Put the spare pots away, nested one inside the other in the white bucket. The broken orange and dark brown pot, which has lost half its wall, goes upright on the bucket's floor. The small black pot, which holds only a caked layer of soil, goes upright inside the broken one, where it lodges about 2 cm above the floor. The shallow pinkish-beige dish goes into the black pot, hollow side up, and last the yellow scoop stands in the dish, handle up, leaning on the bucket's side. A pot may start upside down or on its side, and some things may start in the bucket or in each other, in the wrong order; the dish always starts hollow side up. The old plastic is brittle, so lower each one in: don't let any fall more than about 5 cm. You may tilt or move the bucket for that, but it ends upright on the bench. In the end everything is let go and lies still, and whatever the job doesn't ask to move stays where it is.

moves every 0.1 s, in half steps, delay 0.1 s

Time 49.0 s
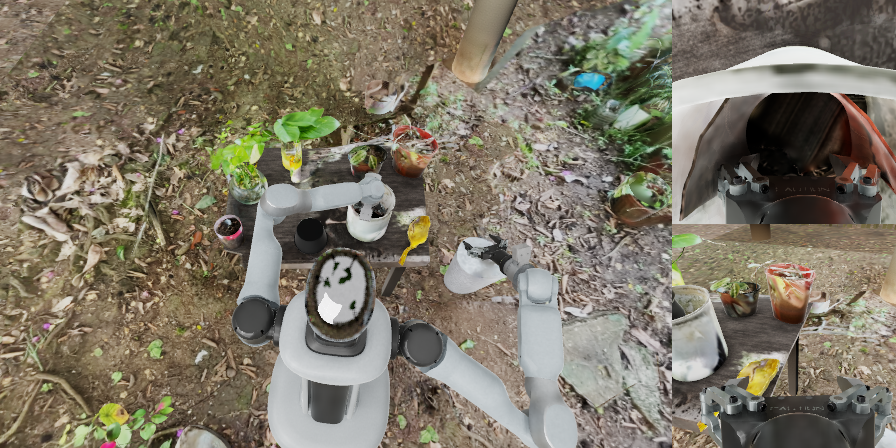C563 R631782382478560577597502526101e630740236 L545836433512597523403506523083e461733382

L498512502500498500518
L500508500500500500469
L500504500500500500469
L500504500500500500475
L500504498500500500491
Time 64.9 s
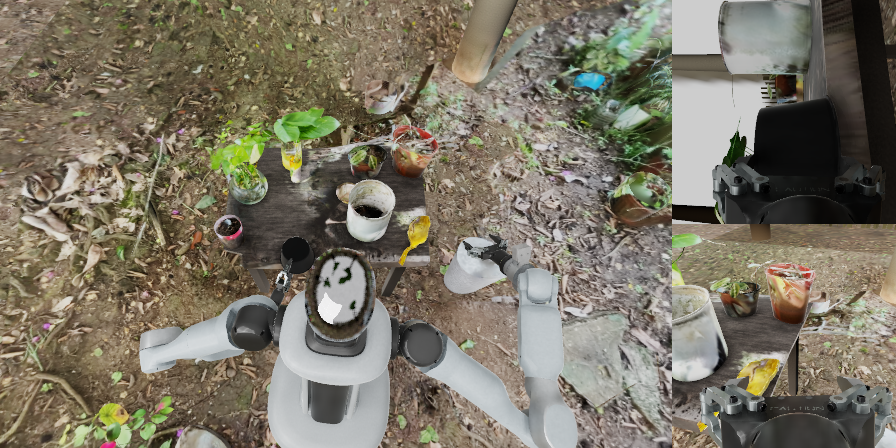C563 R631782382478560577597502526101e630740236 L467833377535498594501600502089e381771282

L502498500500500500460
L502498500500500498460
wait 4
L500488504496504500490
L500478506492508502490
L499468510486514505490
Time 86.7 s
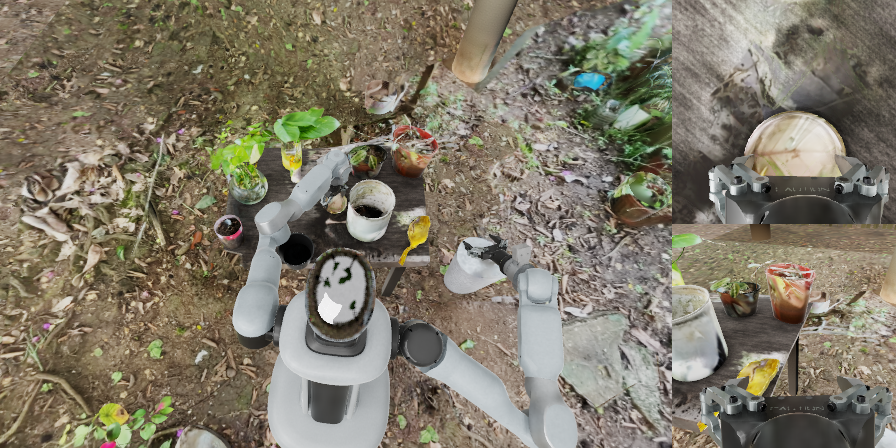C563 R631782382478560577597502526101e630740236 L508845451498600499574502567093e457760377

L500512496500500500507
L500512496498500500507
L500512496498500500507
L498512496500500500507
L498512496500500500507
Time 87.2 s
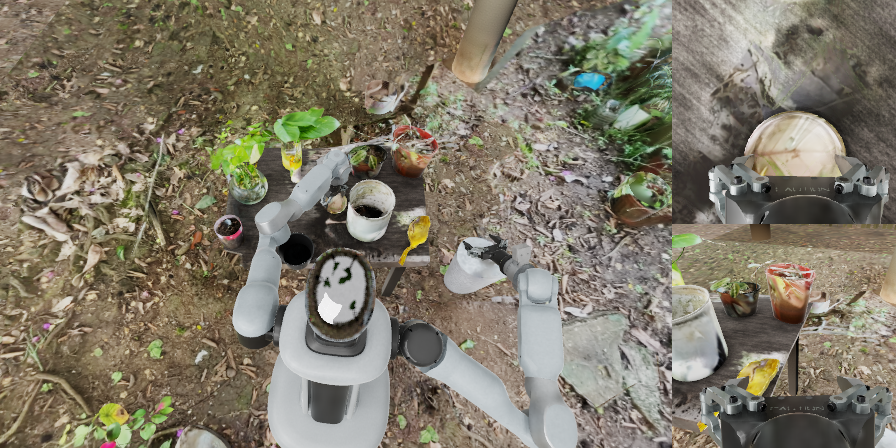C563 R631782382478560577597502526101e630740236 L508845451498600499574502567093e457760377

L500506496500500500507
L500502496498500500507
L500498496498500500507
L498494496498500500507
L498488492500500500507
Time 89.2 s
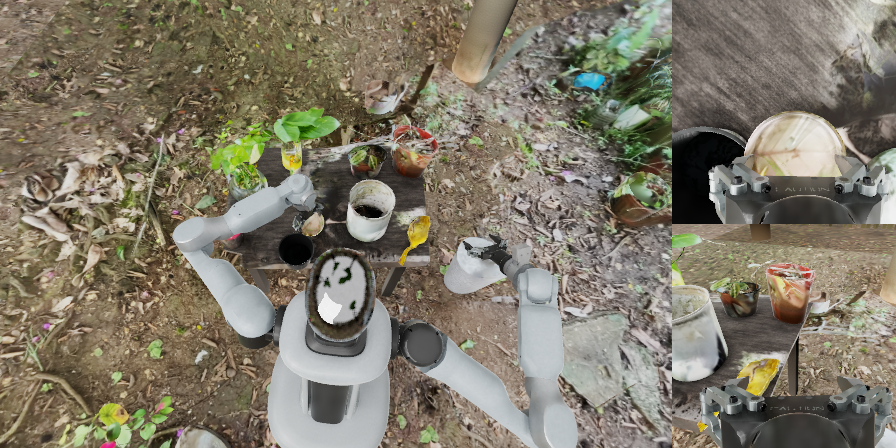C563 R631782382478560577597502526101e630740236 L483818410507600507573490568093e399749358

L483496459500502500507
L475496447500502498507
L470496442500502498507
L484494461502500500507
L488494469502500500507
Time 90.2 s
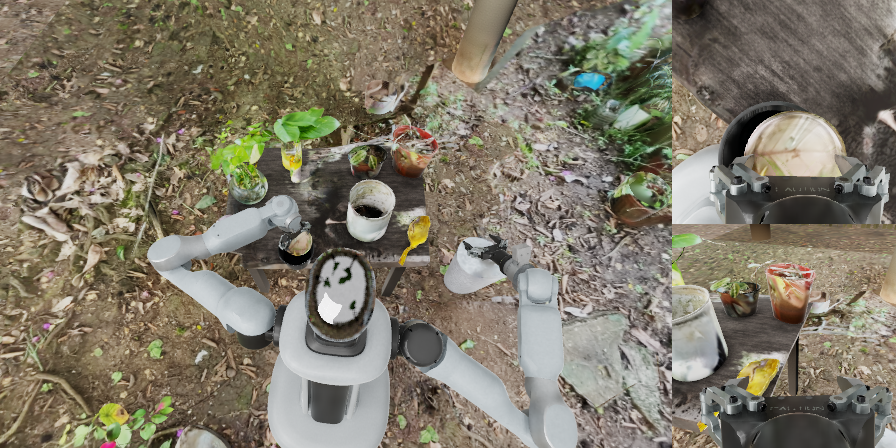C563 R631782382478560577597502526101e630740236 L472817391506600507574491567093e386748343

L495496488500500498507
L495496488500500500507
L495498488500500500507
L495498488502500500507
L498496492502500498507
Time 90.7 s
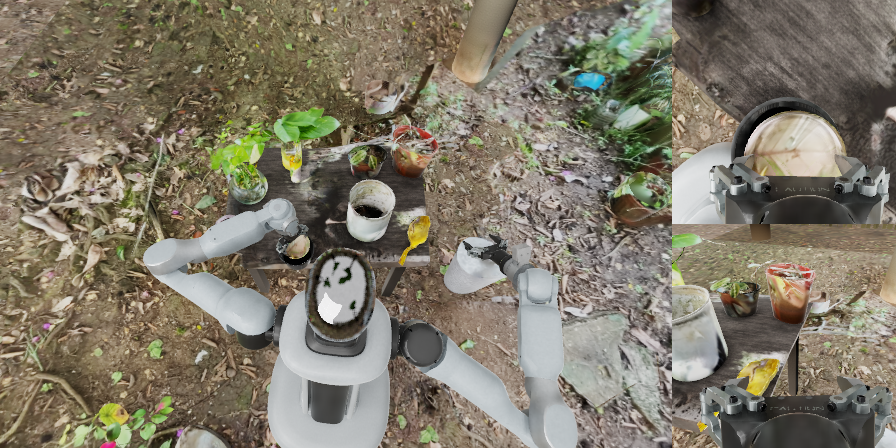C563 R631782382478560577597502526101e630740236 L470817387506600507573491567093e384748341

L502496498500502498507
L504498502500500500507
L504498502500500500507
L502498502500500500507
L500498502500500500507
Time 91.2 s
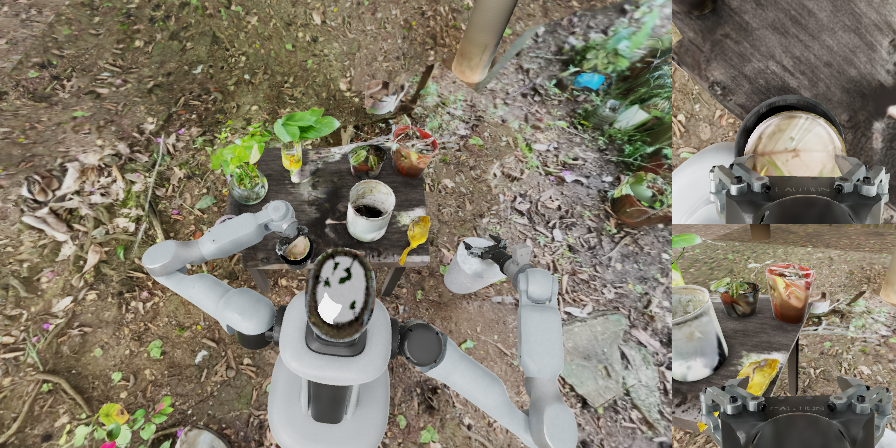C563 R631782382478560577597502526101e630740236 L470817386507600507574490567093e383748340

L500498502500500500507
L502498502502500500507
L502498502502500500507
L502500500500500500507
L502500500500500500507
L500500500500500500507
L498500500500500500507
L500500500500500500507
L498526500496500502507
L498552500494500506507
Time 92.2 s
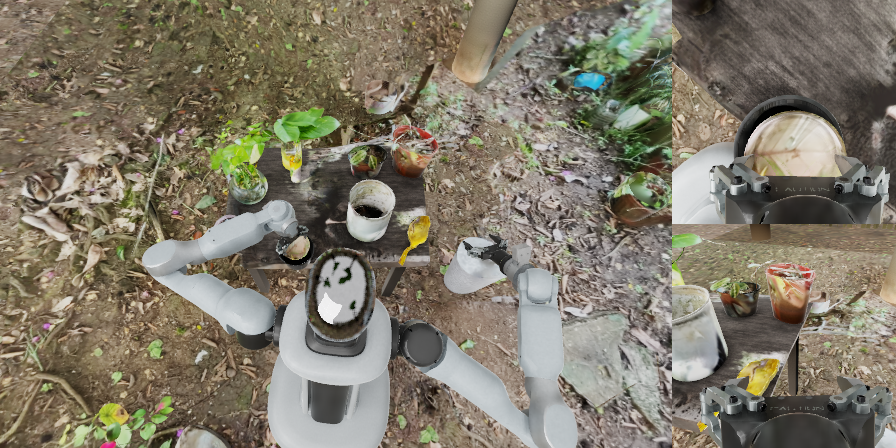C563 R631782382478560577597502526101e630740236 L470818387507600507574491567093e384748340

L498564496493500508507
L498556498492500506507
L498540500494500504507
L498532500496500504507
L500530498496500504507
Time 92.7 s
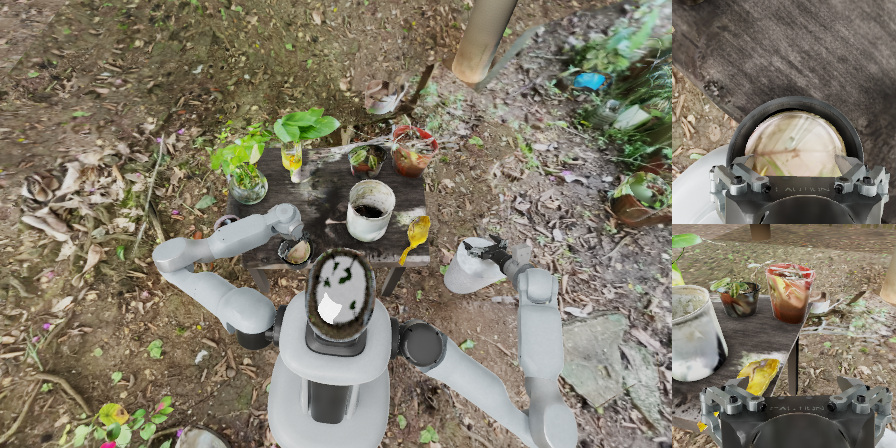C563 R631782382478560577597502526101e630740236 L470830387501600502574498567093e387753344

L498526498496500502507
L498522498498500502507
L498520500498500502507
L502518498498500502507
L500516500498500502507e504494508
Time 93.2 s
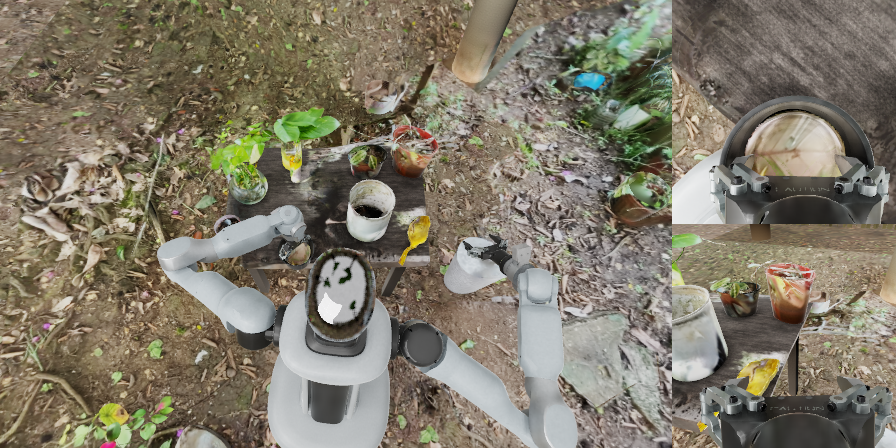C563 R631782382478560577597502526101e630740236 L470835387499600500574501567093e389754345

L500518498498500500507e502492508
L498516500498498502507
L498510498498498502507
L498504500500500500476
L498502500500500500476
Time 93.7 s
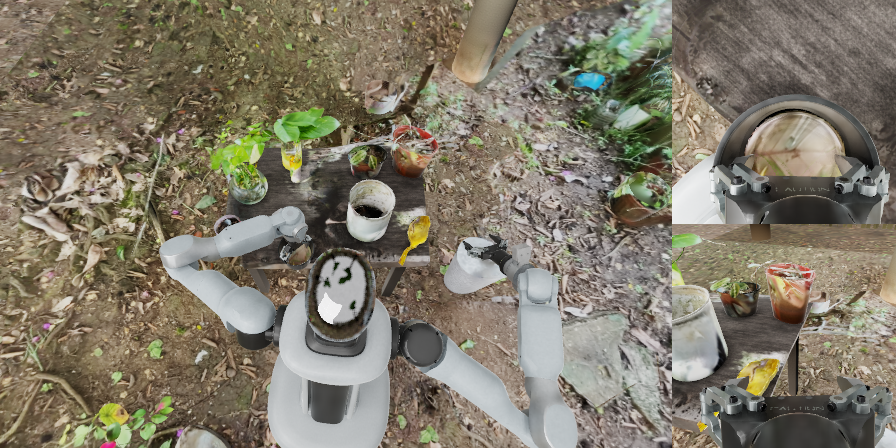C563 R631782382478560577597502526101e630740236 L470838387498600499574502567089e390754346

L498502500500500500482
L500502498500500500495
hold
L500500500
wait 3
R470506500502488494460 L500490500
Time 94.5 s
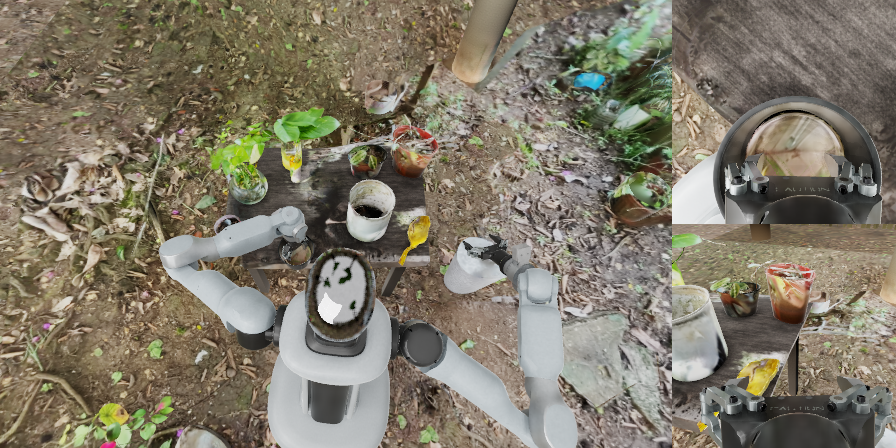C563 R631782382478560577597502526101e630740236 L470838387498600499574502567072e390754346

R440512498501476486460 L500480500502500498500
R442512498499478490460 L500480500
R442510498499478490460e511468509 L500478500
R436514498501472484472e513464513 L500474500502500498500
R444514497499478488485 L500478502
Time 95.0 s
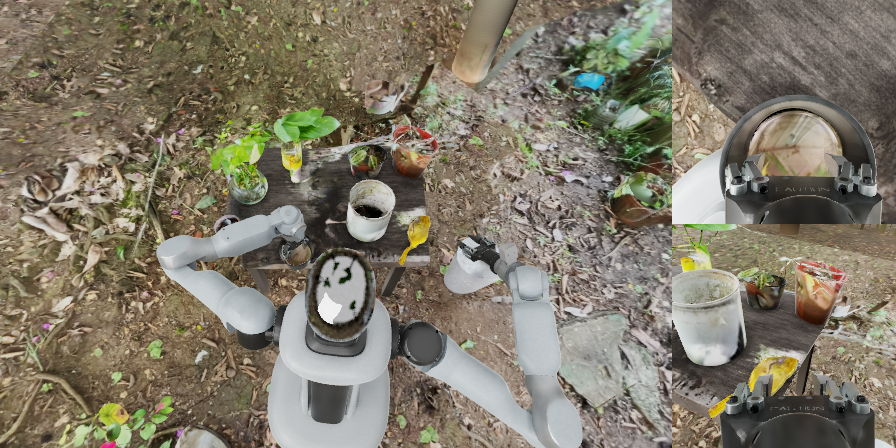C563 R620784382471561573590492542041e632737237 L470834386499600500574501567071e389752345

R444512497499478490500 L500478500504500498500
R434512496501472486500 L502472500504500496500
R442508498501478490500 L502476500
R444510497501478488500 L500476502504500496500
R434514498501474484500 L500472500506500494500
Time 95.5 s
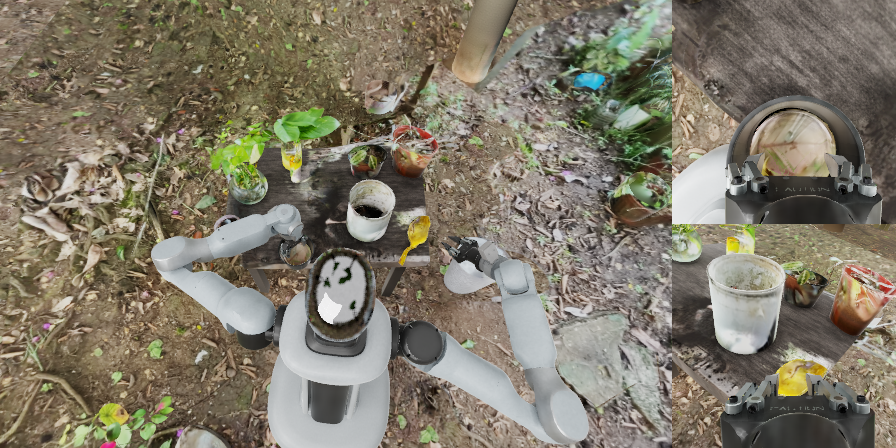C563 R605788381464565566577481561033e635733242 L470829386503600503574496568071e386750343

R442510498501478490500 L500476502506502496500
R442508496501478490500 L502476500504502496500
R434514496501474486500 L500470502506500494500
R440510496499476490500e516484533 L498474504506500494500
R444510495499476490500 L500476500506500494500
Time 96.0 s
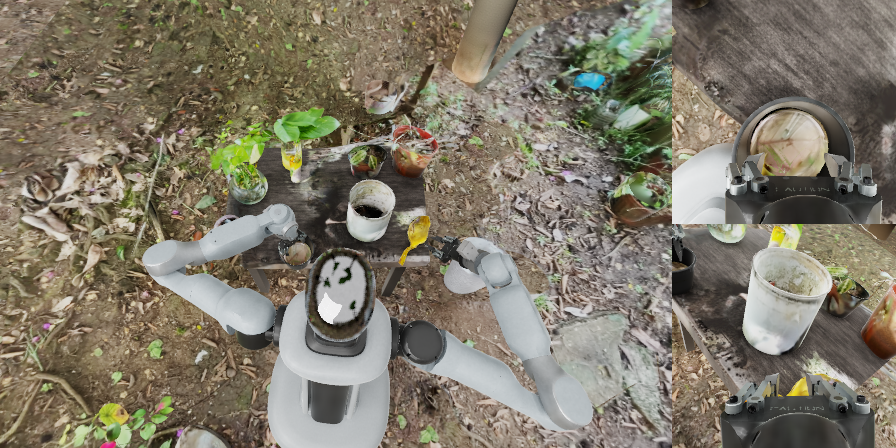C563 R591790381458569560562473574033e638731248 L470823387507600507573490567071e383748339

R436514496501474486500 L500472502506500494500
R442510496501478490500 L498476500504500496500
R444510495501478488500 L494480502506500496500
R436514498501474484500 L490478503508500494500
R442510496499478490500 L492482502506500496500
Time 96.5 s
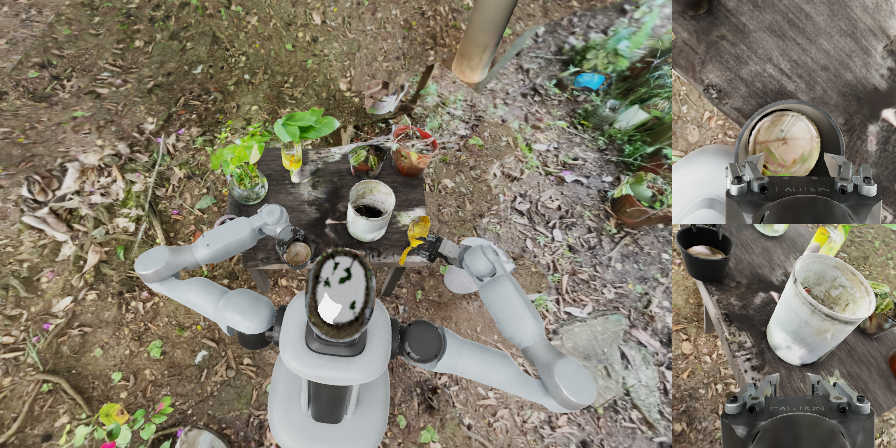C563 R577793381455573551542466584033e642729258 L469817387512599512573483567071e380746334

R446510495499478490500 L490482503506500496500
R438514496501472486500 L486480505506502494500
R443508493501478488500 L488484505506500496500
R446510495501478488500 L486484505506498498500
R434512496501472486500 L482484505508500496500
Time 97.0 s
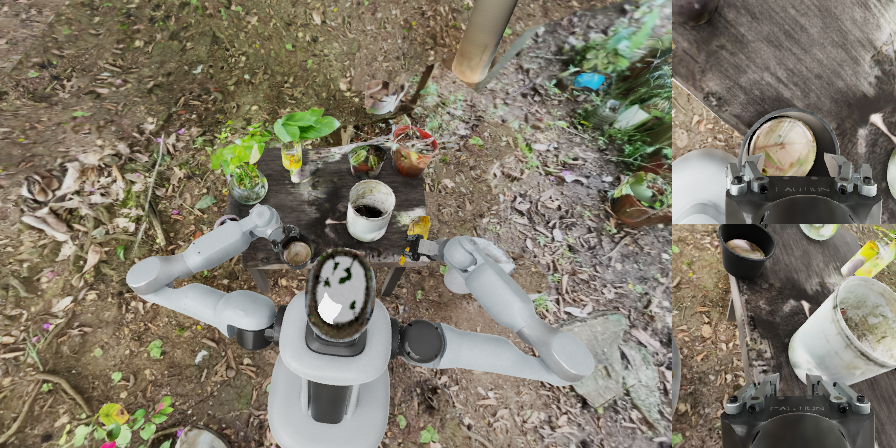C563 R562796380454578543520462590033e645728273 L466814388516597517572476566071e376747326

R446510495499478490500 L484486505506500496500
R448510495501480488500 L482488505506500496500
R438512498501474484500 L478486507508500496500
R443508493499478490500 L480488507
R450508497501480490500 L482488507506500498500
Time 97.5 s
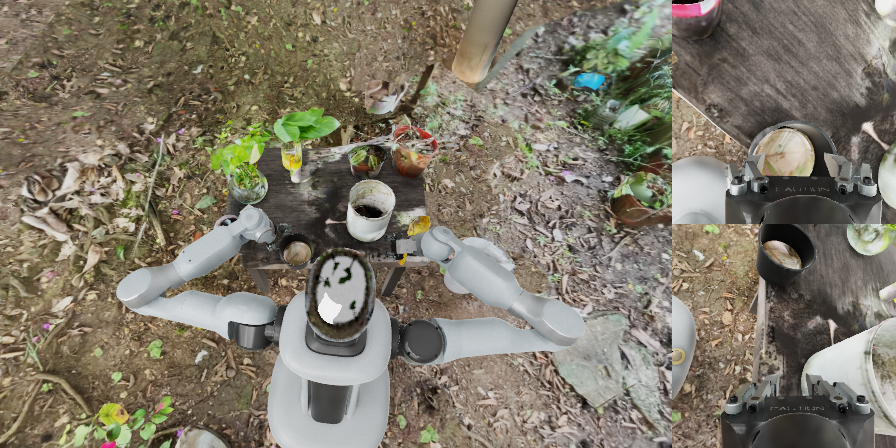C563 R547799379455583533495461592033e645726293 L461811390520595523571470564071e373746316

R442512500503474486500 L478486507508500496500
R448510497501478488500 L480488505506500498500
R452512499499480488500 L482486507506500496500
R442514500501474484500 L479486509508500496500
R452510501501480488500 L481486509506500498500
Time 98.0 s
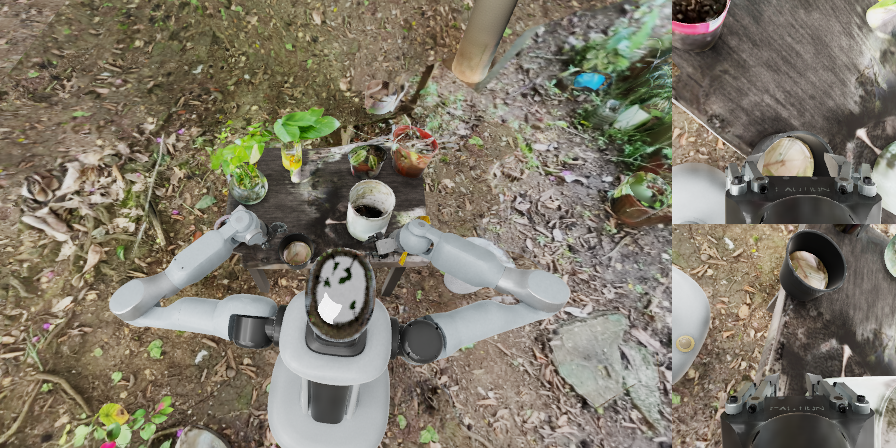C563 R531802379460588524469462587033e639723315 L455808392524593529569463562071e371745307

R452510499501480490500e461472577 L480486507506500498500e498510470
R442514500501474486500e446464593 L477486509508498496500
R450508501501478488500 L483486509508498496500
R452510503501480488500 L481486509506500498500e508548469
R442514502501474484500 L478486507506500496500e516570463
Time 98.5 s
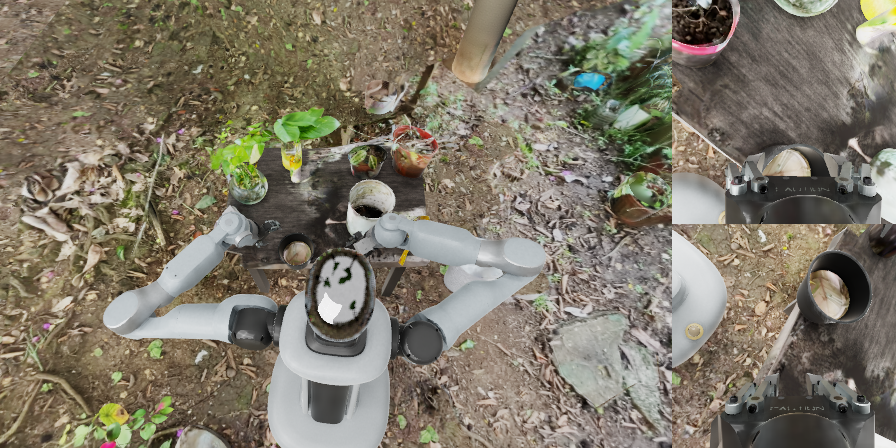C563 R519805378464592518451465580033e628717334 L451806393526591533568458560071e371746300

R452510501501480488500 L481490509506498496500
R452510503501480488500 L479490509506498496500
R440514502501474484500e412464569 L475488510508500496500
R448508501501478488500e425466553 L477490509506498498500
R456508505503482490500 L478490507506498496500e505510478
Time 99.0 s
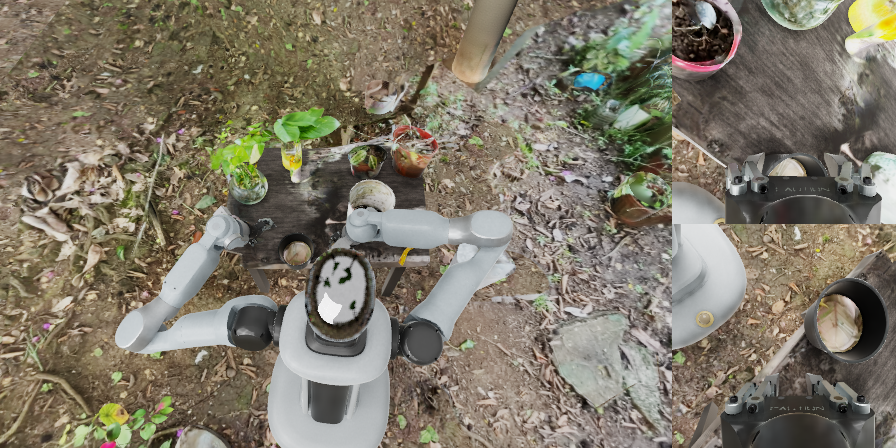C563 R504808377473595512431472567033e610712352 L446803395530587538567452557071e374759292

R452512503501480488500 L476490507506498496500e504508474
R452510499501480488500 L476490507504498498500
R474504506502490494500 L488494505
R480504503502490494500 L488496503502498498500
R478506503502490494500e457484515 L488496503504498498500
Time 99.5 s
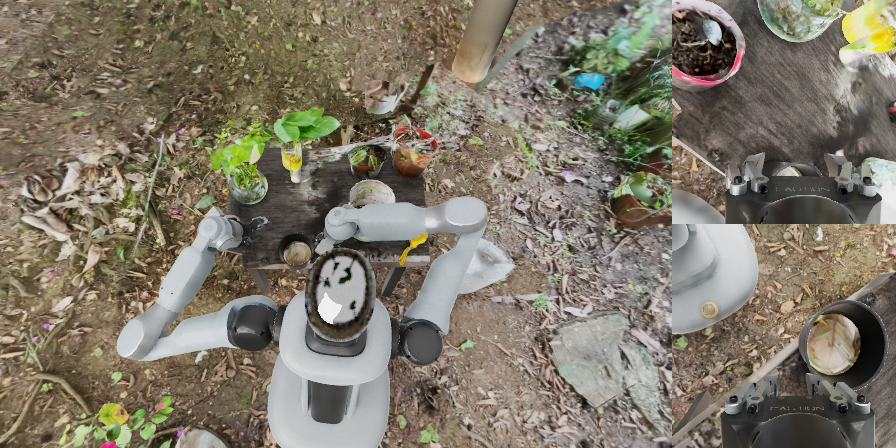C563 R494810377479597510420477555033e595708361 L442801396532585542565449556071e375761287

R474504502500490494500 L486496505e499496486
R480504505500492494500 L490496503502500498500e495488490
R484504503502494496500 L490496503
R488504501502494496500 L490498503
R488502501500494496500 L492496504502500500500
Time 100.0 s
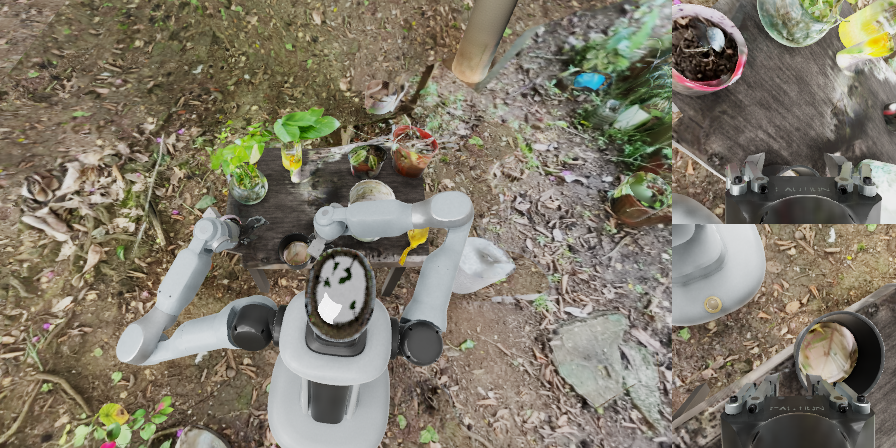C563 R489811377483598509415481549033e586706364 L440800397533584544564446555071e376761285

R486502503500494496500 L492496502
R488502503e487514509 L492498502502498498500
R492500502e496514504 L494500502
R496500498 L496500502e496488496
L496498500e494486498
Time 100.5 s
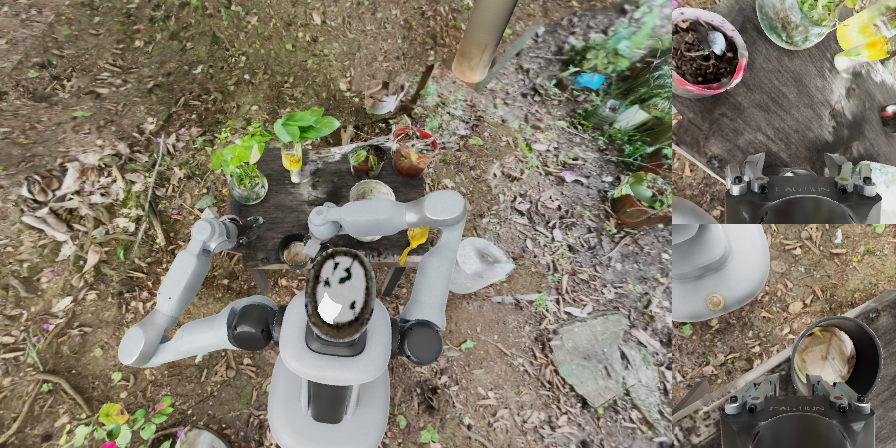C563 R487811377485598508413483546033e583708365 L440800397534583545564445554071e376762284

L494498500
hold
hold
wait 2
R496526500
R492546502
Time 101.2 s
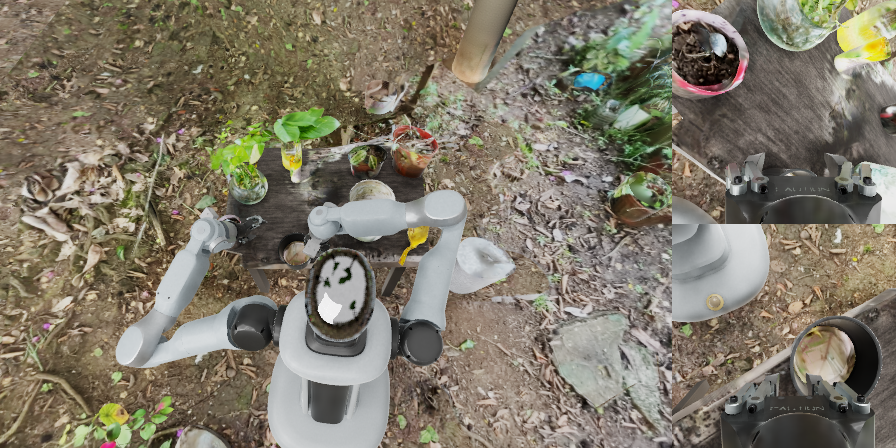C563 R486812377484598508413482546033e583708365 L439800397533583545564445554071e376761283

R494550500
R494538502
R496532502e496534506
R498518504e502532504
R498514500
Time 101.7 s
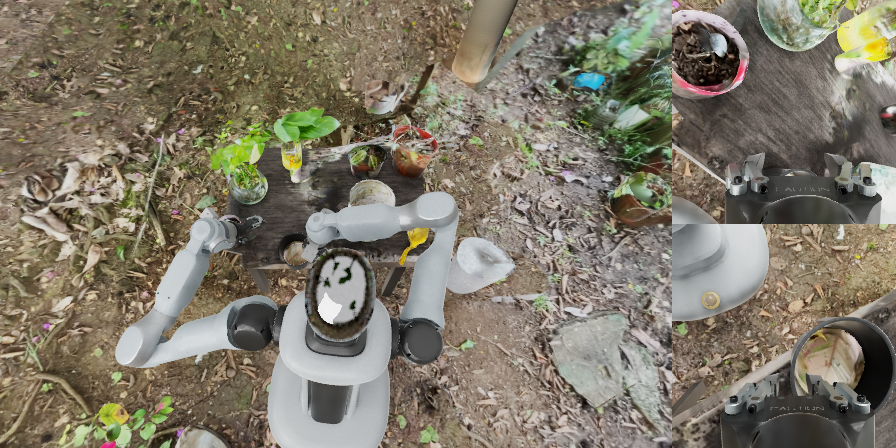C563 R485822377485599508413483546033e580715367 L439800397533583545564445554071e376761283

R498514506
R498516504
R498516502
R498516502e502528502
R498516504e504532502
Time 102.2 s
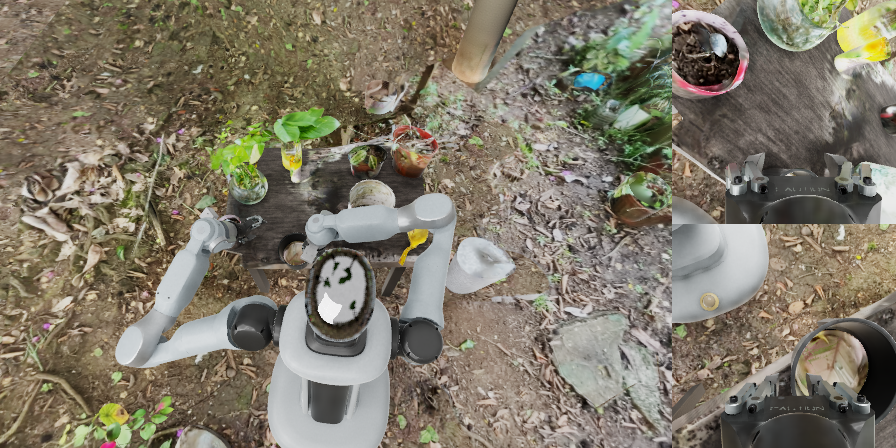C563 R484825378485598508413483546033e580719368 L439800397533583545564445554071e376761283

R498512500
R500504504500500500468
R502500504500500500468
R502500502500500500480
hold
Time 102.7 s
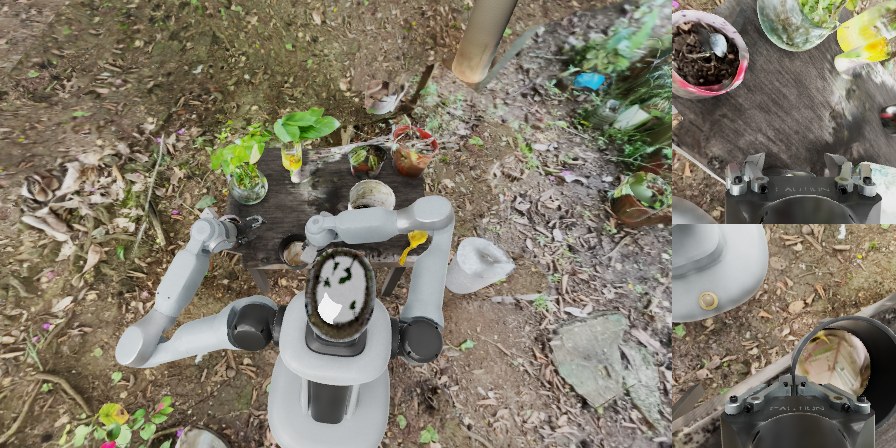C563 R484827378485598508413483546003e580722368 L439800397533583545564445554071e376761283

hold
hold
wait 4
R500488502
R500474502
R517442513500510500499
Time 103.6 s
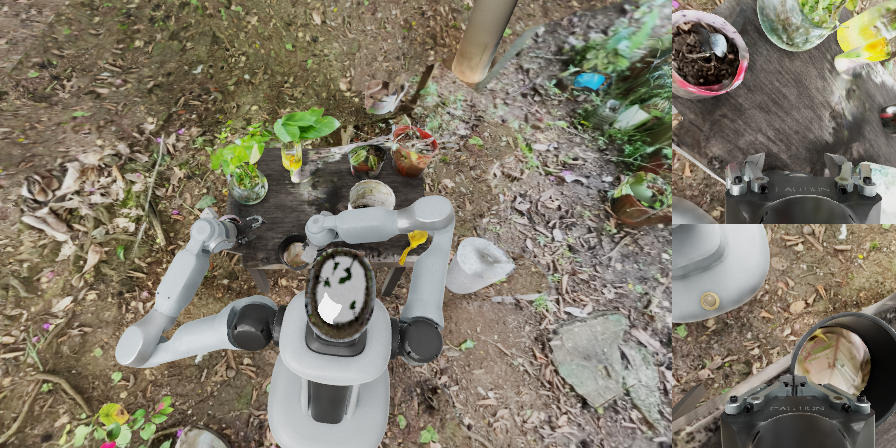C563 R484826378485599508413483546003e581721368 L439800397533583545564445554071e376761283

R533418522498520498499
R542406532500526498499
R540404532500528498499e541452477
R542406532498528498499
R542406532498528500499
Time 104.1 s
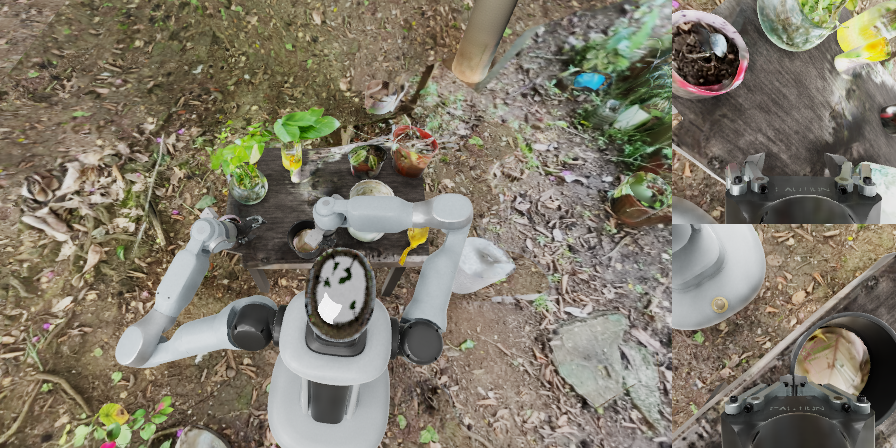C563 R495806383490599507423488563003e589710364 L439800397533583545564445554071e376761283

R544404535498528498499
R544404535498528498499e518410461
R544404537500528498499e513402455
R555404545502528496499
R561416542498532496499
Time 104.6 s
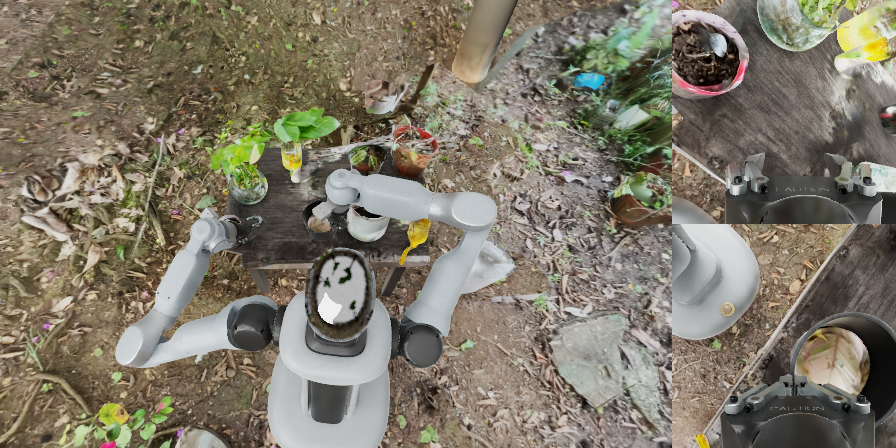C563 R509781390494600505443493582003e595692354 L439800397533583545564445554071e376761283

R567426548498534498499e511436455
R565448546498528498499e507438457
R565464548502524496499
R560476538498522496499
R560486536498522498499e501470476
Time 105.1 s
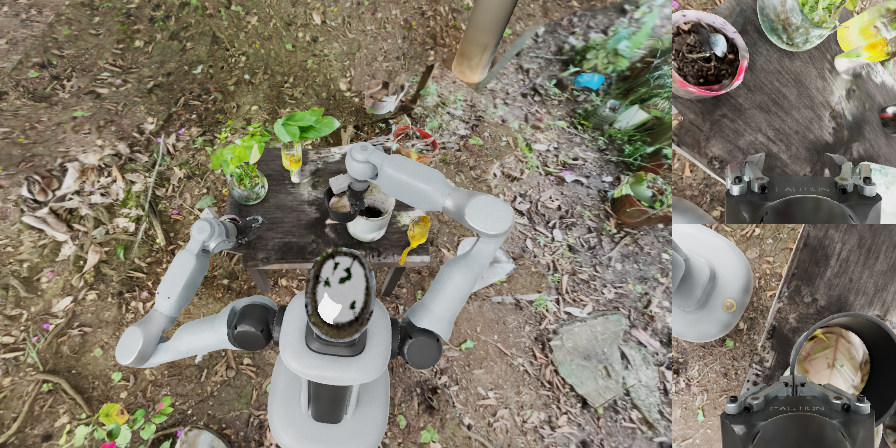C563 R524770399497600503463497593003e599682346 L439800397533583545564445554071e376761283

R561492540500520498499e496466474
R563492540500518496499
R536494526500512498499
R527496520500510500499e487476487
R527498518500510500499e481468485
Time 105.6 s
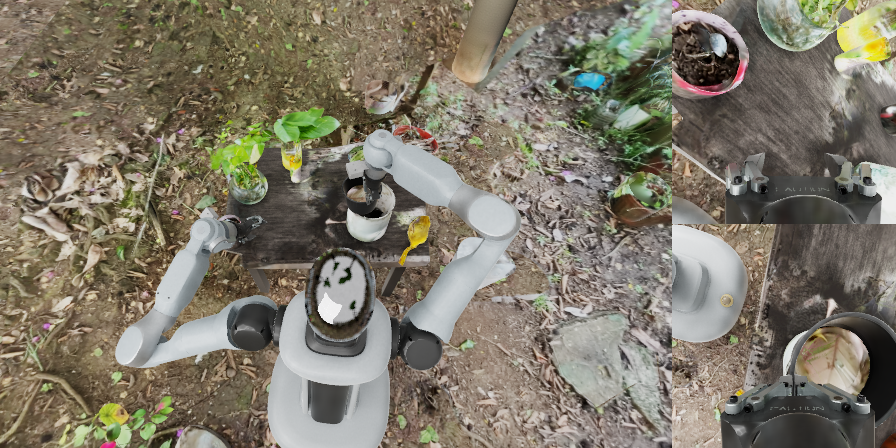C563 R536769406499600500477499597003e599678343 L439800397533583545564445554071e376761283

R534494524502510496499
R525496519500508498499
R517496513
R513498511500504500499e475472489
R513498509e469466486
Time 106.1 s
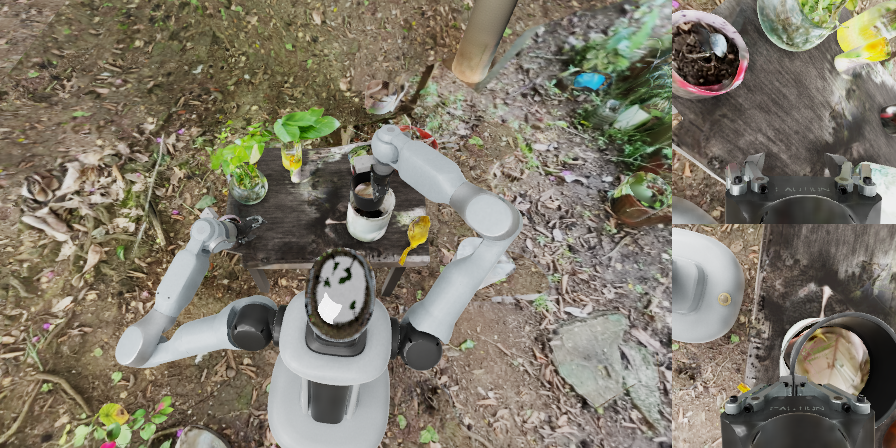C563 R542769410498600499484501599003e597674341 L439800397533583545564445554071e376761283

R519494515502504496499
R515496513502506498499
R511498509
R504498506e484486495
R502498504e484486495
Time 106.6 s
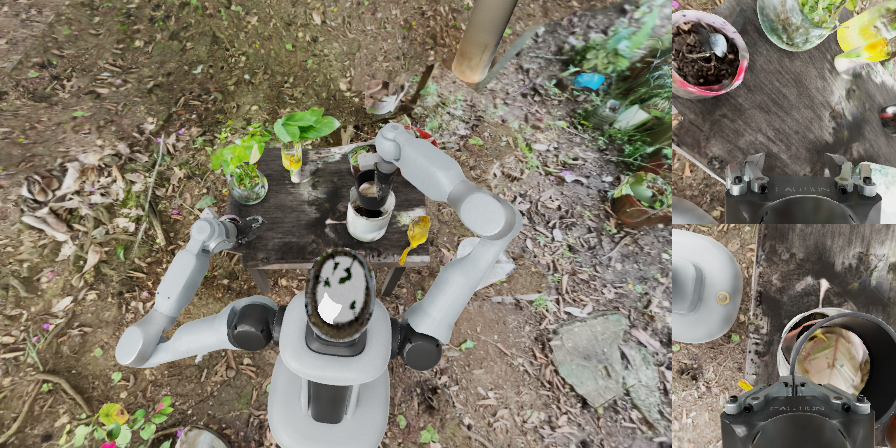C563 R546768411500600499486501599003e594671339 L439800397533583545564445554071e376761283

R502496506
R500496504
R498496504
R498496504
R498498502
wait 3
R498530502
R498560504500502500499
R502562496
